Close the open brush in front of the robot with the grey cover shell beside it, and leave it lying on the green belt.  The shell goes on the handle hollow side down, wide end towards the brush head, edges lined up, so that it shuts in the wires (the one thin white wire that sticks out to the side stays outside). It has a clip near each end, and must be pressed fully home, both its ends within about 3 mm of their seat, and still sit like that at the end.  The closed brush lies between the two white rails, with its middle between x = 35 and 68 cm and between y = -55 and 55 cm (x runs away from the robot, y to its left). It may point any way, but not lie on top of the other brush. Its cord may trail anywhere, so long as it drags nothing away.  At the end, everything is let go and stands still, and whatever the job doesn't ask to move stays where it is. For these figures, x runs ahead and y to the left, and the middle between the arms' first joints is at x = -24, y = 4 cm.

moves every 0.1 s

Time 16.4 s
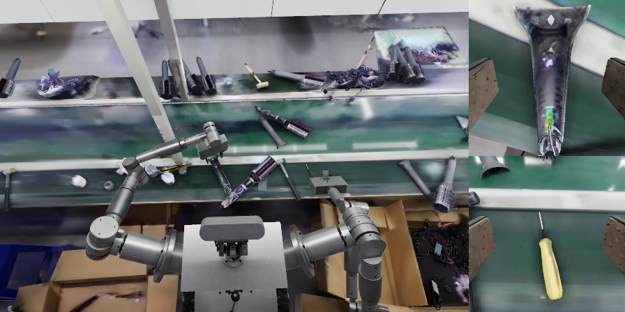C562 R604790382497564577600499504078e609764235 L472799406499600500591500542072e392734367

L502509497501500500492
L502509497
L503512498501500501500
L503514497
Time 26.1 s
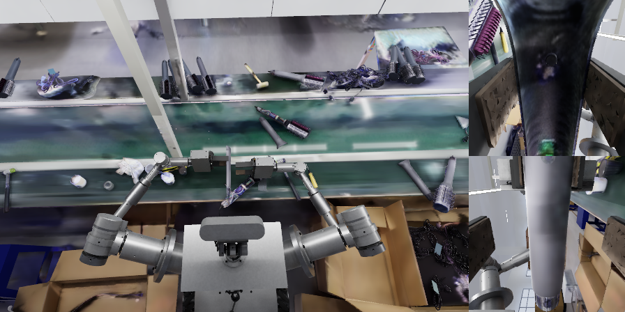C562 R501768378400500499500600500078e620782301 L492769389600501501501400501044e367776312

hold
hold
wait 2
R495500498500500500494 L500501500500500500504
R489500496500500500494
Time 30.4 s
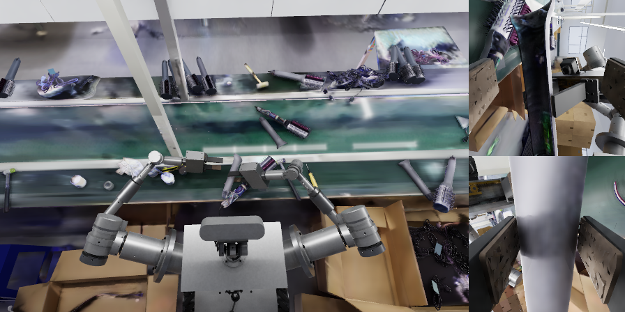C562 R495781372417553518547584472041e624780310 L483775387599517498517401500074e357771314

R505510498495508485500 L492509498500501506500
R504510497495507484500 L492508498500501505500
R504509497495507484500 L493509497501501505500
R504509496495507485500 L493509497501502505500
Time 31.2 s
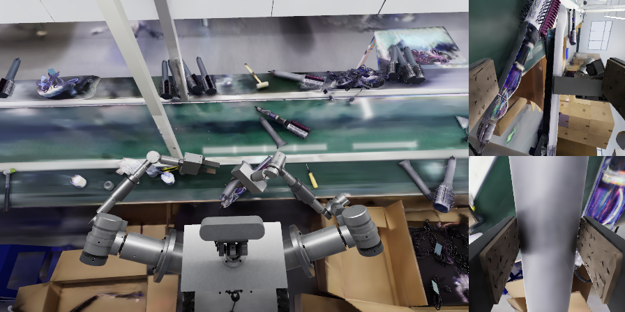C562 R500790369455587521569549446041e603778329 L477783385595531495531405498074e352767316

R501504498497504492500 L496505499500501503500
R501504498497504492500 L497505498500501503500
R504507497496505489500 L496507498500501503500
R502506497497504491500 L496506499500501503500
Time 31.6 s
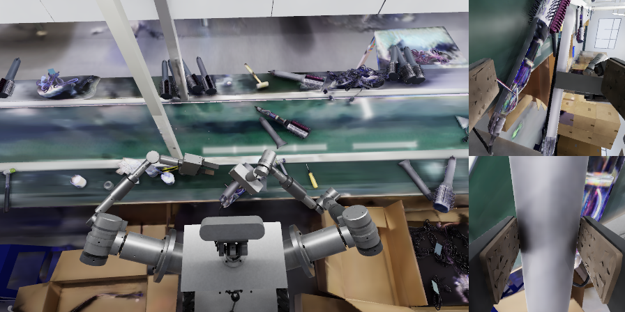C562 R501793368469593519571536439041e595776334 L475785384593535493535407498074e350766317

R501505498497504492500 L496505499500500503500
R502505498497504491500 L496506499500500503500
R502504498497504492500 L497506498500501503500
R501504498497504493500 L498504499
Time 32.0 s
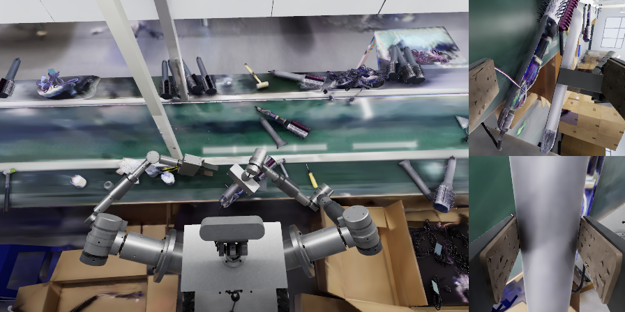C562 R502795367482597516570524433041e588773337 L474788384592539493539408497074e349765317

R501504498497503494500 L498504499500501502500
R501503498498502494500 L498504499
R502503498498503494500 L498504499501500502500
R501503498498503495500 L498504499
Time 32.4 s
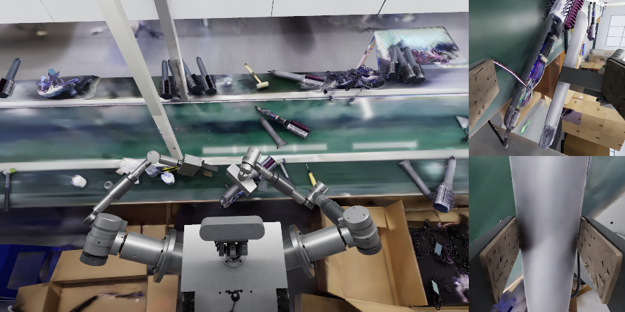C562 R503797366491599513569516430041e583772339 L473789383591542492542409496074e349764318

R501503499498502496500 L498503499500501502500
R501502499499502496500 L498503500
R501502499499501497500 L499502500
R500502499499501498500 L499502499
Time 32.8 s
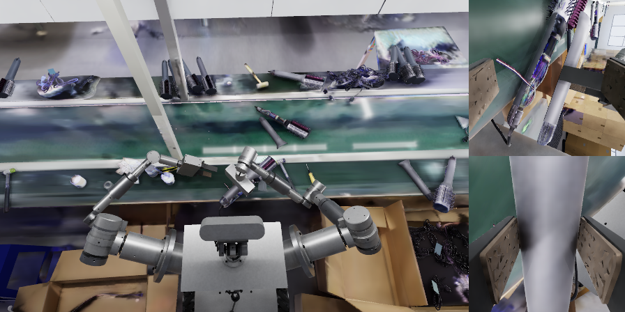C562 R503798366496599512568511428041e580771340 L473790383590543492543410496074e348764318

R501502499499502497500 L499502499500500501500
R501502499499502497500 L499502500
R501502499499501497500 L499502500500500501500
R501502499498501497500 L499502499
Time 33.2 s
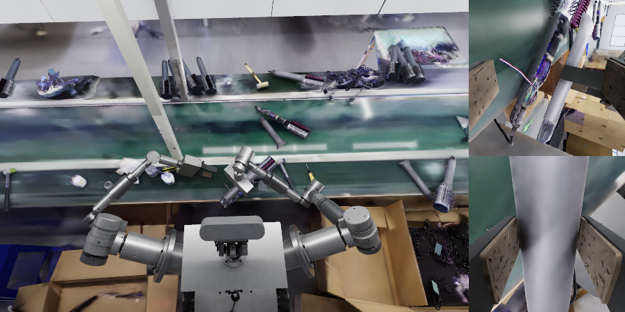C562 R504799366501599510567507426041e578770340 L472791383589544492544410496074e348763318

R501501499498502497500e491501495 L499502499500500502500
R501502499499502497500e490501494 L499502500
R500502498499501497500 L499503500
R501502499499501497500 L499502499500501501500
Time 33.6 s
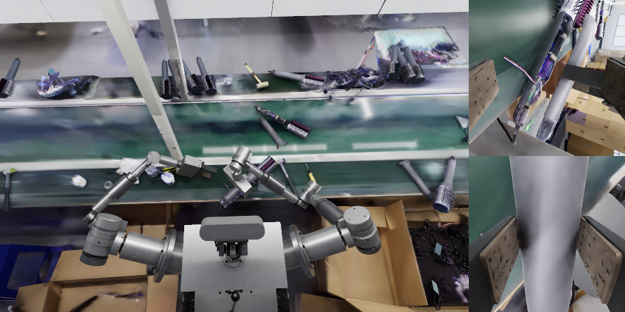C562 R504799365506600508565502424041e575770339 L472792383588546491546411496074e348763318

R501502499499502497500 L499502499
hold
hold
hold
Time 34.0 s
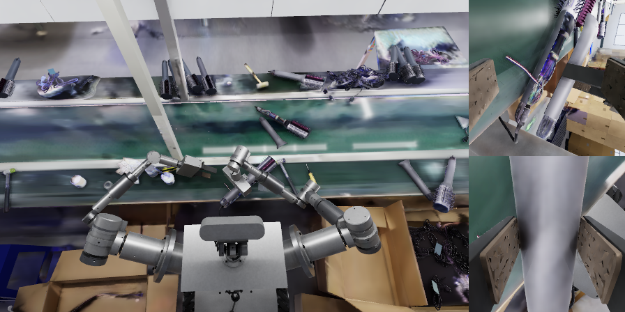C562 R505800365508599507564500423041e574770339 L471792383588546491546411496074e348763319

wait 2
R500500498501499501500
R500501497503499503500
R499501497503499503500
R500501497502499503500
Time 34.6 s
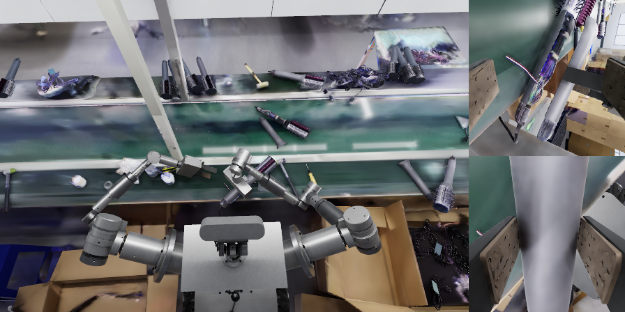C562 R504800363504599510566505425041e576771337 L471792383588546491546411496074e348763319

R500501497502499503500
R500501498503499502500
R500501497503499502500
R500501498
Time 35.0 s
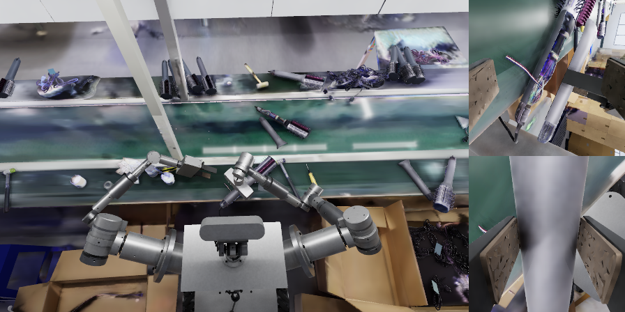C562 R504800362501599514567510426041e579773336 L471792383588546491546411496074e348763319

R500502499501499502500
R500502499503499503500
R500503499503499503500
R500503499503498503500
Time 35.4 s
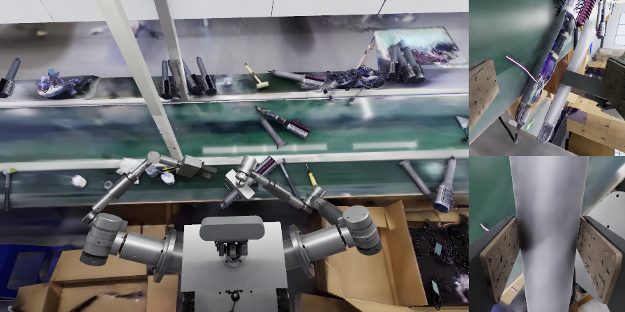C562 R504801362496598518567515428041e582774334 L471792383588546491546411496074e348763319

R500503499503498504500
R500503499503499503500
hold
hold
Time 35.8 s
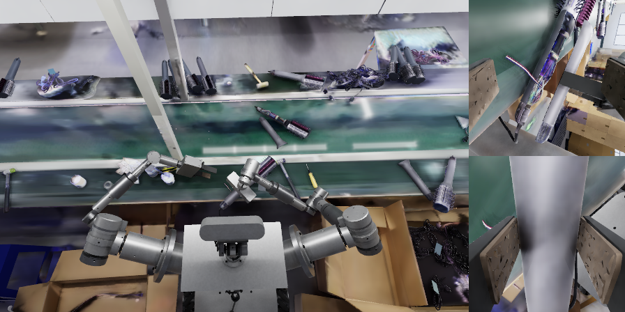C562 R504802362493598521568520429041e585776333 L471792383588546491546411496074e348763319

hold
hold
R502503502
R503506505500500501500
R503507505
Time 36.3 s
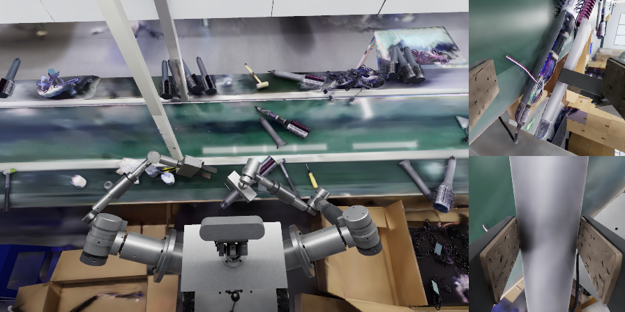C562 R504803363492597521567521429041e587776332 L471792383588546491546411496074e348763319

R503506505501500501500
R503506505
R504506504
R502504503
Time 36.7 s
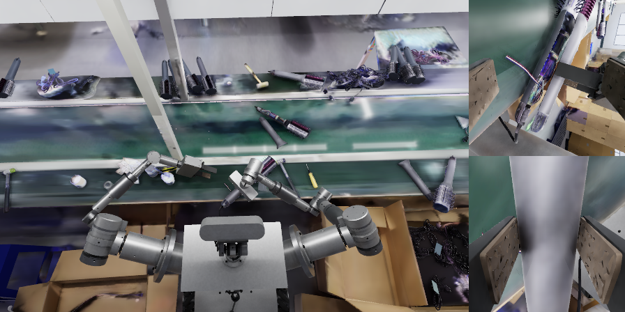C562 R506805365491597522567522429041e589776332 L471792383588546491546411496074e348763319

R501504502
R500505501
R499505501
R499505501
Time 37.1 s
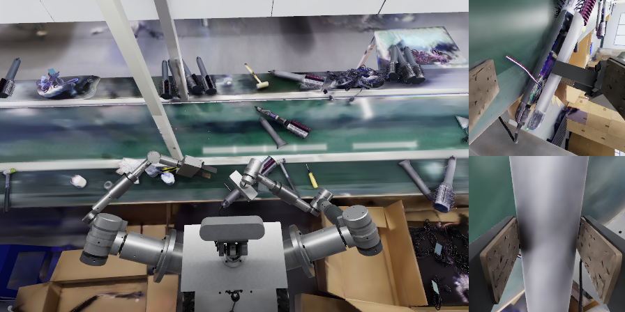C562 R505807366491597522567522429041e590777332 L471792383588546491546411496074e348763319

R500504500
R500504500
R500503501
R500503501
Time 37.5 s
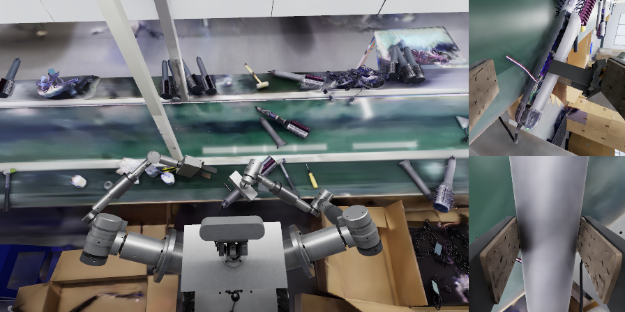C562 R505809366491597522567522429041e590777331 L471792383588546491546411496074e348763319

R500503501
R500503501
R499503501
R499503500
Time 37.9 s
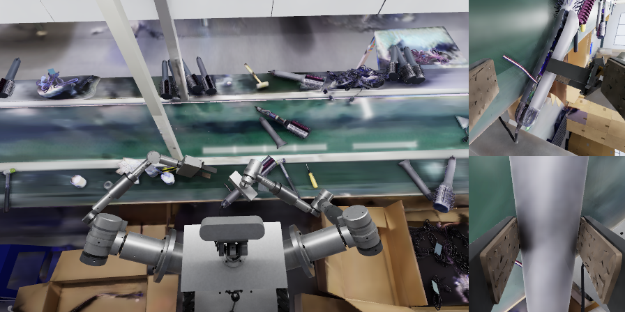C562 R505810366491597522567522429041e591777331 L471792383588546491546411496074e348763319

R500503500
hold
R500502500
R500503500
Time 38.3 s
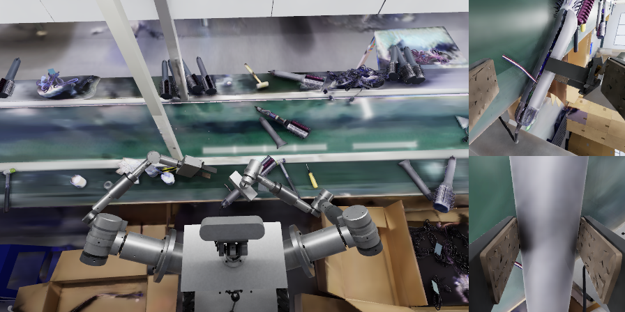C562 R505810367491597522567523429041e591777331 L471792383588546491546411496074e348763319

R500503500
R499502500
R500500500
hold
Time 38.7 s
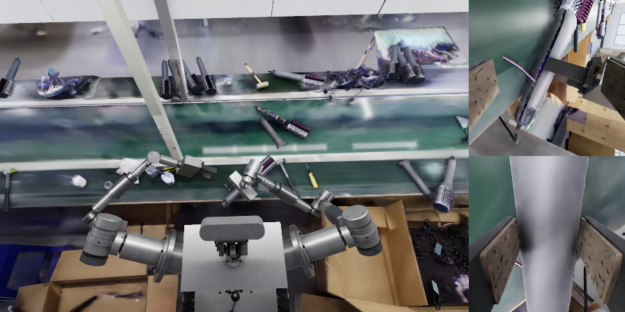C562 R505811367491597522567523429041e591777331 L471792383588546491546411496074e348763319

hold
hold
hold
hold
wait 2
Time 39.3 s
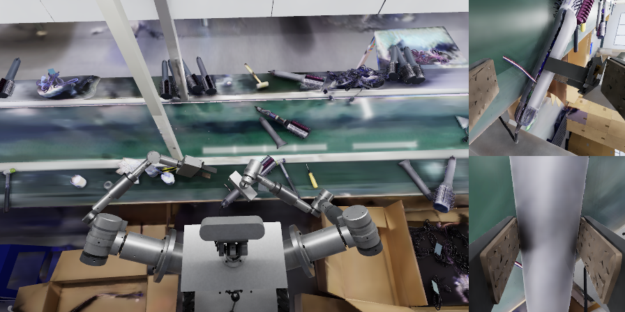C562 R505811367491597522567523429041e591777331 L471792383588546491546411496074e348763319

hold
hold
hold
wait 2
R499502500
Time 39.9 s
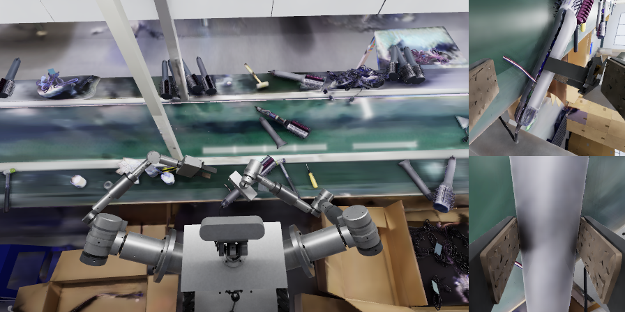C562 R505811367491597522567523429041e591777331 L471792382588546491546411496074e348763319

R499503500
R500503500
R500503500
R500500500
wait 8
R500500500498500498500
R500500500496500496500
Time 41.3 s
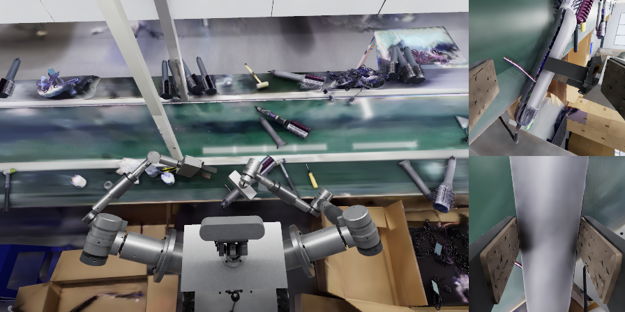C562 R505811367493598520567520429041e589777332 L471792382588546491546411496074e348763319

R500501500495501495500
R499501500494501495500
R499501500495500496500
R499501500496500496500
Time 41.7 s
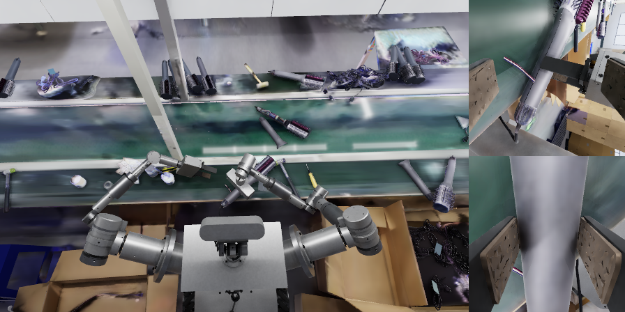C562 R505812367500599513568509427041e584775334 L471792382588546491546411496074e348763319

R500502500498500498500
R500502501
R500503500
R500502500
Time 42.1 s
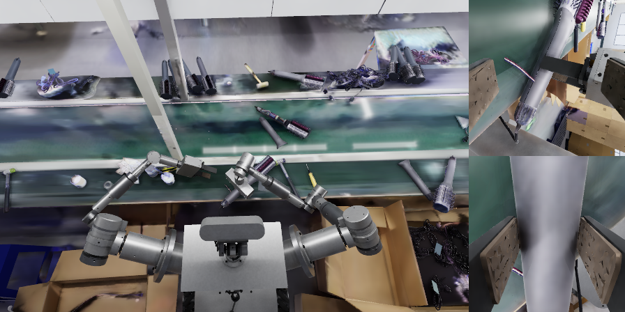C562 R505812367501599512568508427040e583774335 L471792382588546491546411496074e348763319

hold
hold
hold
R500500500
hold
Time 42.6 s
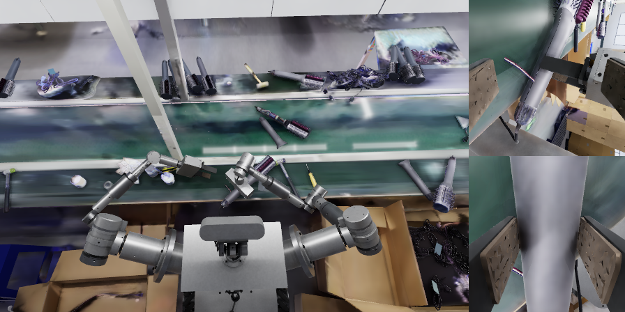C562 R505812367501599512568508427040e583774335 L471792382588546491546411496074e348763319

hold
R500499500
R500498500
hold
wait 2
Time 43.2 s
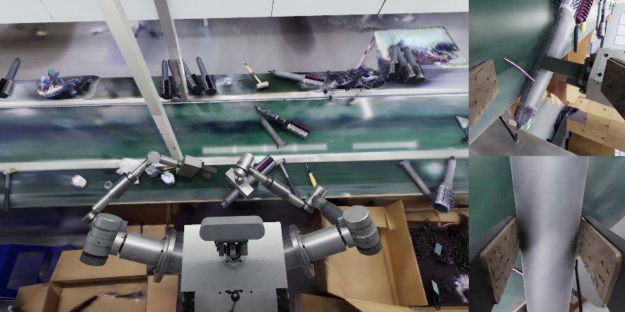C562 R505812367501599512568508427040e583774335 L471792382588546491546411496074e348763319

hold
hold
hold
hold
hold
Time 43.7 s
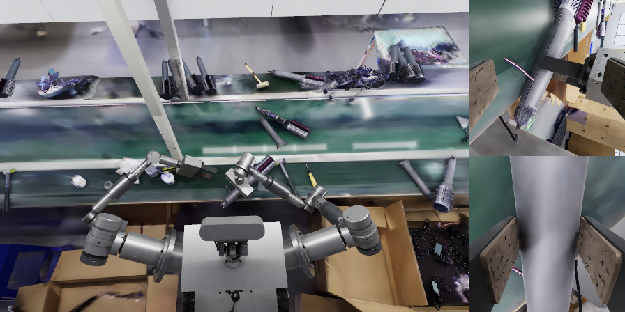C562 R505812367501599512568508427040e583774335 L471792382588546491546411496074e348763319

hold
hold
hold
hold
hold
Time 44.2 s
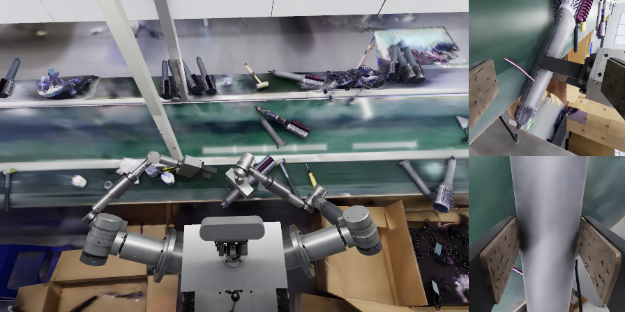C562 R505812367501599512568508427040e583774335 L471792382588546491546411496074e348763319

hold
hold
hold
hold
hold
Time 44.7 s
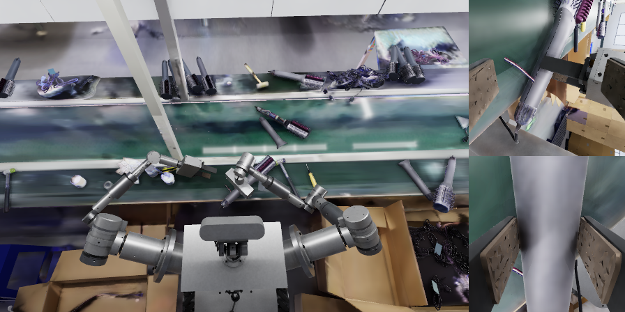C562 R505812367501599512568508427040e583774335 L471792382588546491546411496074e348763319

hold
hold
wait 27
R500500500500500500522
R500500500500500500522
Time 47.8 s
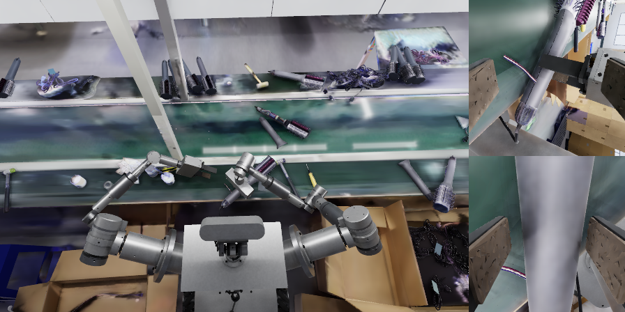C562 R505812367501599512568508427058e583774335 L471792382588546491546411496074e348763319

R500500500500500500509
hold
hold
hold
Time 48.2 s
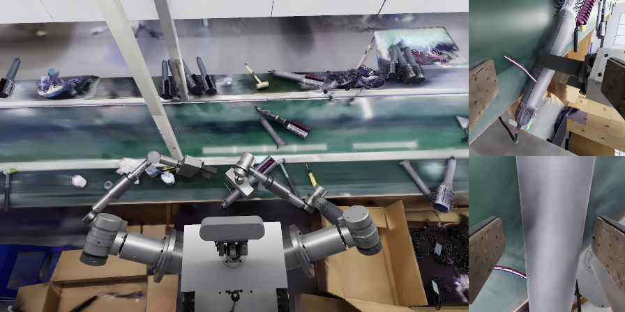C562 R505812367501599512568508427062e583774335 L471792382588546491546411496074e348763319

R504501503505501494500
R508501507510501489500
R509501509512501487500
R509501509512501487500
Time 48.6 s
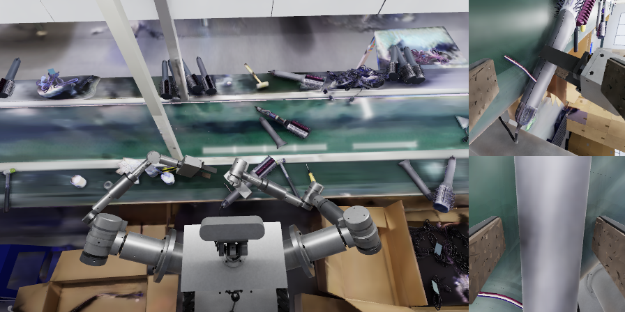C562 R509813370516595525568508427062e580772338 L471792382588546491546411496074e348763319

R508500508512501488500
R508500508512501487500
R508500509511501487500
R508500509512501487500e485499496
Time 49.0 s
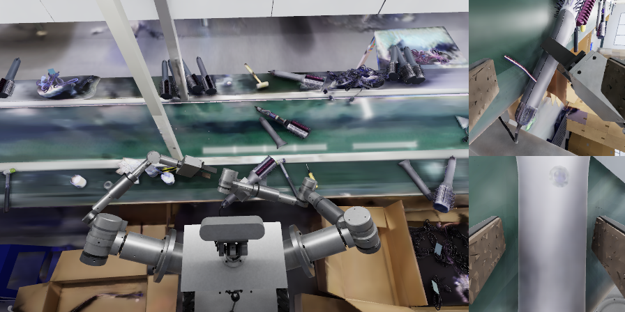C562 R512813374534585541568508427062e575769340 L471792382588546491546411496074e348763319

R509500508512502487500e485501492
R508501506511502487500
R508500508512501487500
R508500508512501487500
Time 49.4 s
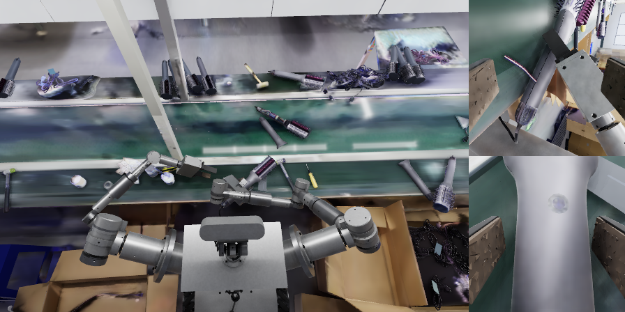C562 R516813377550568553568507427062e569769338 L471792382588546491546411496074e348763319

R504500504506500493460e493502493
R500499501502500499460e498503493
R500500500500500500460
R500500500500500500460
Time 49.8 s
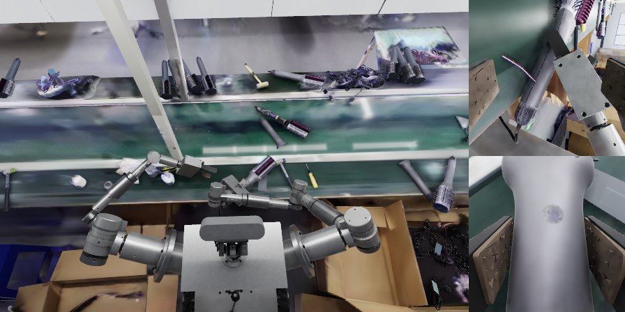C562 R517813378553564556568507427045e567769337 L471792382588546491546411496074e348763319

R500500500500500500460
R500493501
R500486502
R498486506500494500490
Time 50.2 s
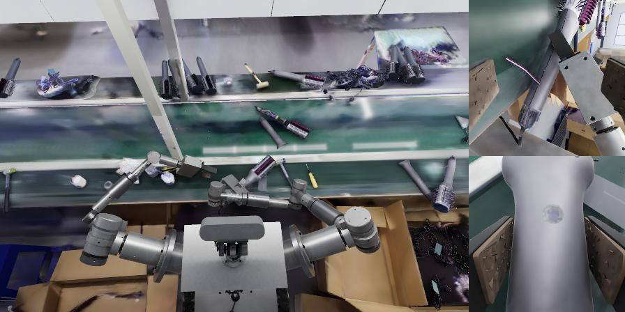C562 R516810378552565556569507428045e568769338 L471792382588546491546411496074e348763319

R496488511501487500490e515504503
R496487513501485500490e519506502
R497488511500485501490
R497489512500485500490
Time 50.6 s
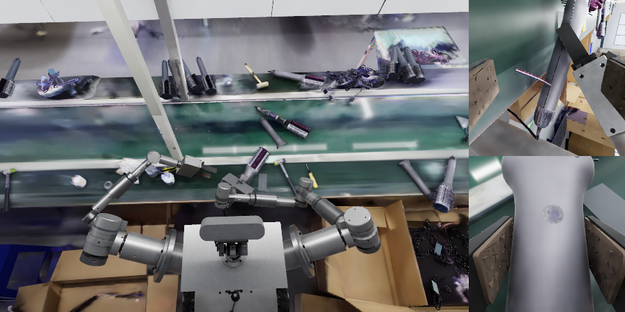C562 R514805383538565566583508445045e575770340 L471792382588546491546411496074e348763319

R497488512500485500490
R497487512500485500490e522503503
R497488512501485500490e522504500
R498493507501492500490
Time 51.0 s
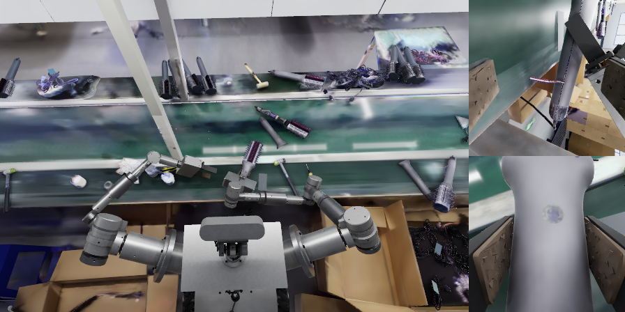C562 R513800387523565573593507464045e583770343 L471792382588546491546411496074e348763319

R500498502
hold
hold
hold
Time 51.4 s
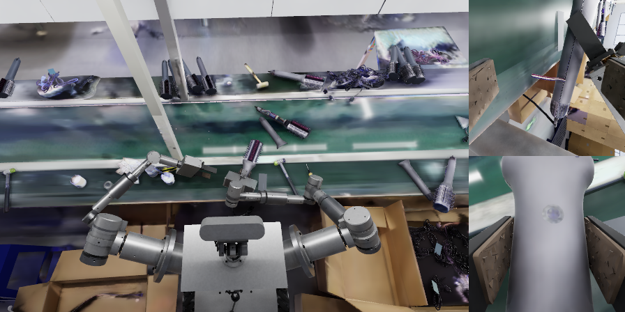C562 R514800388523564573593507464045e584770343 L471792382588546491546411496074e348763319

hold
hold
hold
hold
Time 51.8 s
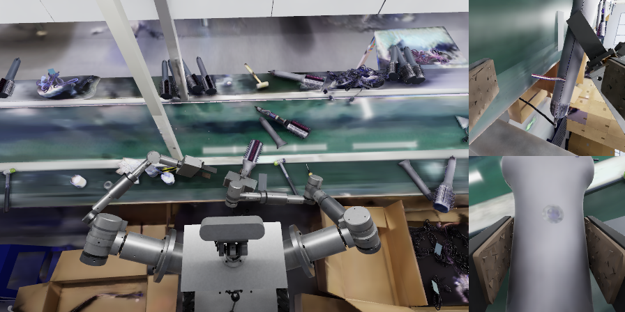C562 R514800388523564573593507464045e584770343 L471792382588546491546411496074e348763319

hold
hold
hold
hold
